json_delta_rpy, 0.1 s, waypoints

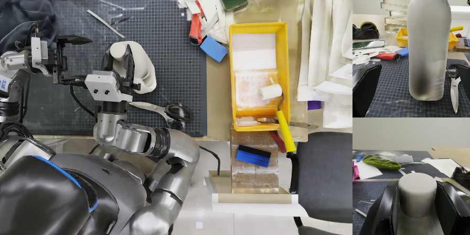R 282 98 233, 90 43 -2, 43 -90 4, 31. L 234 186 154, 58 -81 -10, -81 -58 4, 82. Camera 230 -93 698, -2 5 -100, 50 -86 -5

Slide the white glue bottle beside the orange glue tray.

{"right": {"position": {"x": 16.8, "y": -42.9, "z": 16.5}, "rotation": {"roll": 2.5, "pitch": -0.8, "yaw": -0.2}, "grip": 0.00}, "left": {"position": {"x": -5.9, "y": 7.5, "z": 4.4}, "rotation": {"roll": 0.7, "pitch": -0.6, "yaw": 1.3}}}
